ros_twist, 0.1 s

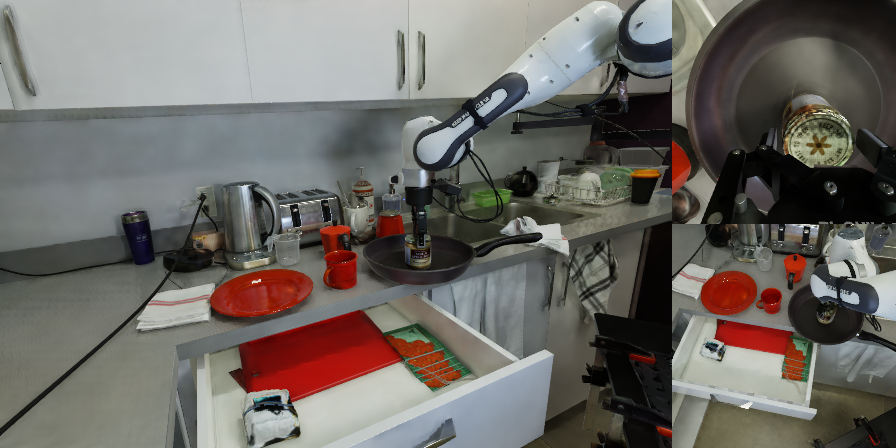R 623 -168 259, 0 0 -100, -40 92 0, 89. Camera 355 708 568, 51 -82 -26, -86 -51 -7

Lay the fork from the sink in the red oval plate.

twist: {linear: {x: -0.004, y: -0.229, z: 0.065}, angular: {x: -0.05, y: -0.15, z: 0.29}}
gripper: {position: 0.076}
